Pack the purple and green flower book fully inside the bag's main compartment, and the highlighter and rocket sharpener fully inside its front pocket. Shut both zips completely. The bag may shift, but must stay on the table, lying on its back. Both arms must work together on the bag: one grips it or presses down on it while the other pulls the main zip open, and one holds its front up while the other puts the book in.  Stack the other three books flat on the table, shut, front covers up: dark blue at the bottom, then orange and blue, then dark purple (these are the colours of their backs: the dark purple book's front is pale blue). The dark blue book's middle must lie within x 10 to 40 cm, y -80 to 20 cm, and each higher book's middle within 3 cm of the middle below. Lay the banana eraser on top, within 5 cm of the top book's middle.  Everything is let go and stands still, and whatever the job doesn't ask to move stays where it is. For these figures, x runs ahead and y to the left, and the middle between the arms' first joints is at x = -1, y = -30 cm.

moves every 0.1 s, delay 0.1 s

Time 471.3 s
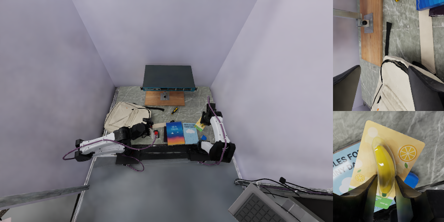C559 R585714348512594533595499468025 L475687335562549561503576436070

L483520496490499510500
L483522496490499510500
L484522495490499511500
L486523494491500511500
L489523492492501511500
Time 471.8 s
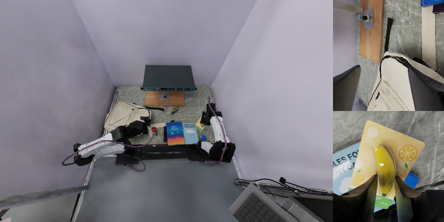C559 R585714348512594533595499468025 L472685337562549561507574433070

L489524492492501511500
L489524492493501511500
L489524492493501511500
L490522493494501510500
L491520494494500509500
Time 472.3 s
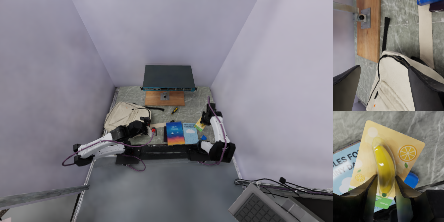C559 R585714348512593533595499468025 L471686336562552559504573432070

L493516496495500508500
L494513497497500506500
L496507499498499503500
L498502499
hold
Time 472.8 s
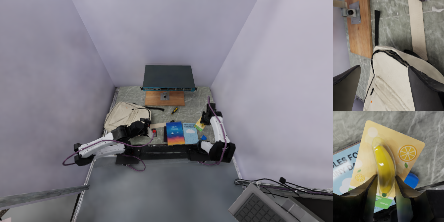C559 R585714348512593534595500468025 L469691334557559556498570428070

hold
hold
hold
R511510504 L506501503496498496510
R521520508 L511503506492496493510
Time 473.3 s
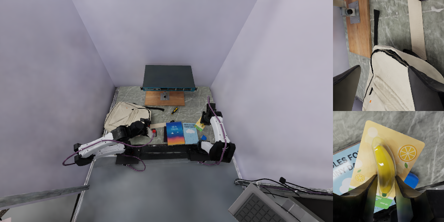C559 R585714348512593534595500468025 L469691334557560556499569428071

R527527511 L514504508490495491508
R530533511 L519503509488494488500
R529533514500496501490 L523499508488495486500
R528530516501496501490 L524496508489495485500
R527532516502496500490 L526495509488495483500
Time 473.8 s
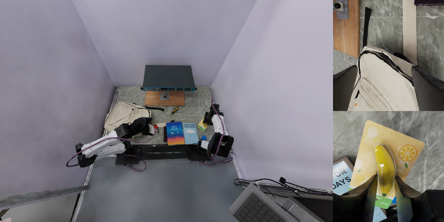C559 R596723352513594531593499464025 L471695337556564553510558419079

R526535515502495500490 L528493510487494481500
R519529511502495500490 L525490510490495483500
R514528508502496501490 L527490510489494482500
R509527507503496501490 L529491511487494481500
R506526504502497501490 L531492513485492479500
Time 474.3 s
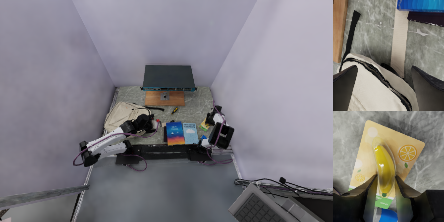C559 R604734356513594532594499466025 L478699340559565547524541412079

R503524501 L533491514484491478500
R501515501 L534491513483491478500
R500508501 L534491513483491478500
R499505499501499501521 L533490514483491478500
R498506497500499502521 L533491514482491478500
